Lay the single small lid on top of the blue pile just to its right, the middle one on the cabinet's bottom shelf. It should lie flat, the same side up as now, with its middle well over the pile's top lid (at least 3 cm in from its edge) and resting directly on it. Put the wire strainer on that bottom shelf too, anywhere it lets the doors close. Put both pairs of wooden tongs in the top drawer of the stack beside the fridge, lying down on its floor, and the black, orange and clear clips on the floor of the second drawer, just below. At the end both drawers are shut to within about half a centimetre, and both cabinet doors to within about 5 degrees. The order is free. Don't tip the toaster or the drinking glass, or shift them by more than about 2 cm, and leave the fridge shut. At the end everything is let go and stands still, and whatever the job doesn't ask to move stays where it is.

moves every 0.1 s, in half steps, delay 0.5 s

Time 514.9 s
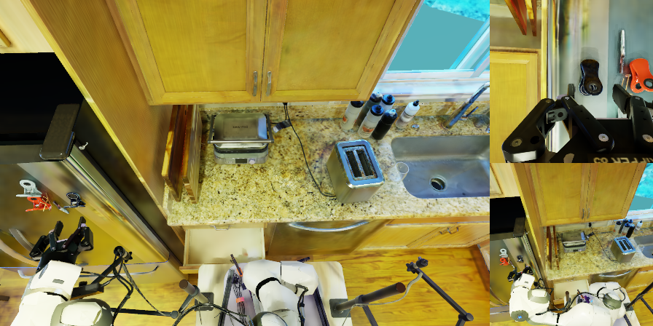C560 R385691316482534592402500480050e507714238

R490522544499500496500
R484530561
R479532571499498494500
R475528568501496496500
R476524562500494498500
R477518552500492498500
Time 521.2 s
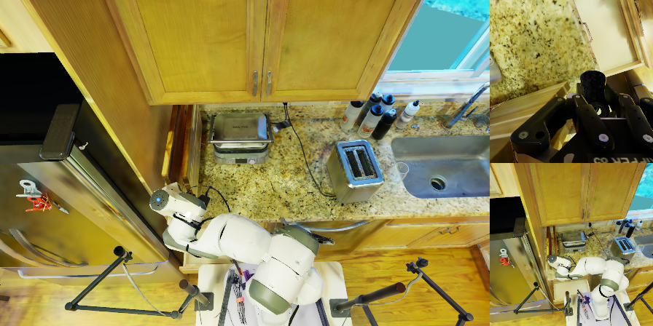C560 R446805363515596525463529412029e524690286

R468692460487472492490
R468682474488462485490
R471666492495448478490
R472656504501436474490
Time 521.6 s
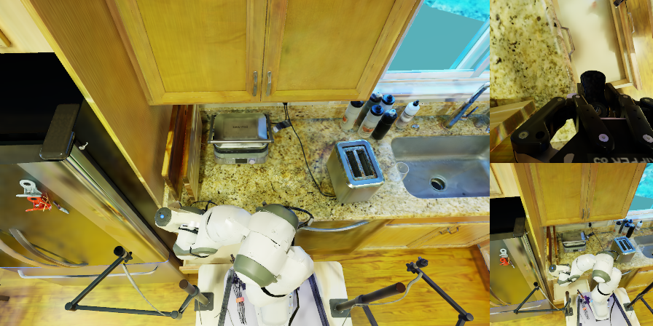C560 R447833355519596519474524406029e513692302

R478646513506426469490
R481640521508420467490
R483636524508420467490
R485634526508422469490
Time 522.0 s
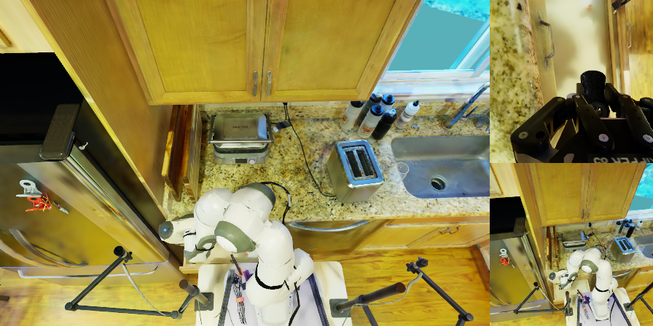C560 R448859349524596516493518402029e500703323

R490628528509438477490
R494624527512452484490
R498612531514478496490
R502604530517498508490
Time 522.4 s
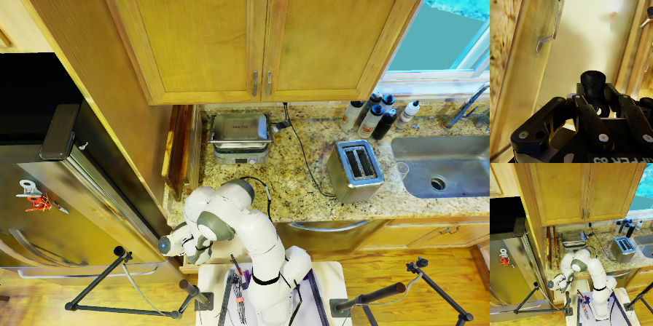C560 R449879350532591527531517407029e486718334

R506594531521526523490
R510588531523546533490
R512584529522558543490
R511584525520564548490
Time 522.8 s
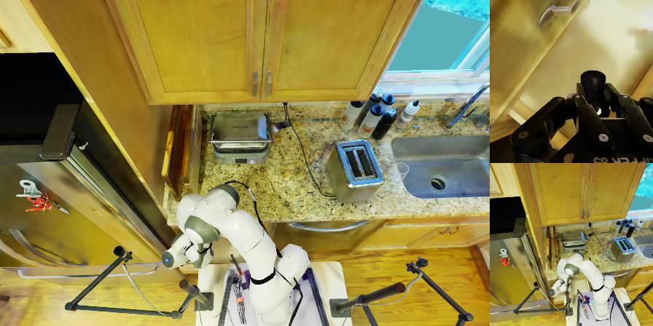C560 R451896354535585541560513421029e474733337

R511586521516552542490
R509586519509540535490
R502578512503524526490
R497570506498514518490
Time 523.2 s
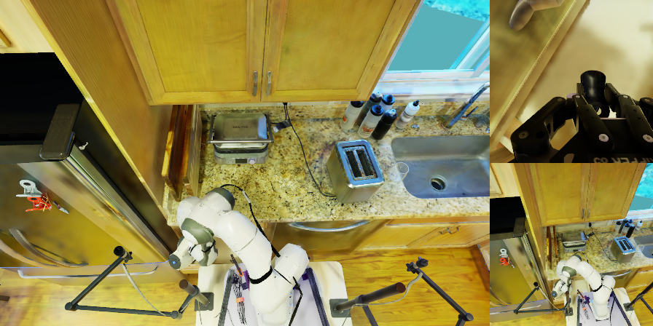C560 R456908360535582545548525416029e470744339

R490552497496508515490
R483538490496504513490
R480526487496502513517
R480520485496502513517
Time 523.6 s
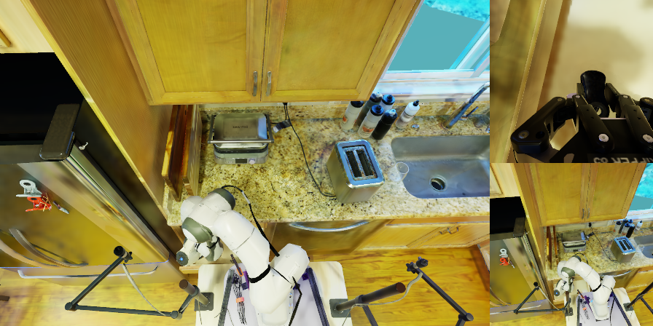C560 R461918366534582546522540411029e470752342

R482518484496502513517
R481518482496502513511
R488516485497502508500
R495512491497502506500
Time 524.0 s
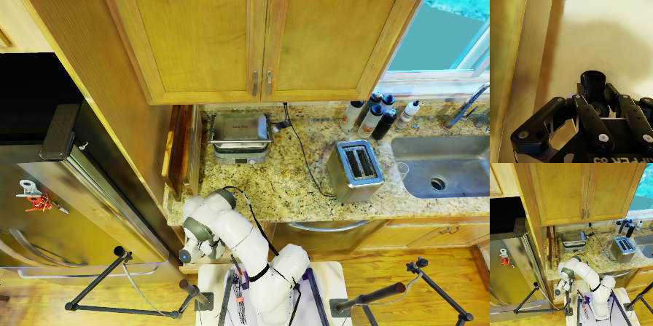C560 R463923368534582545518541411029e470757344

R495510491
R497508492
R499508492
R499508492
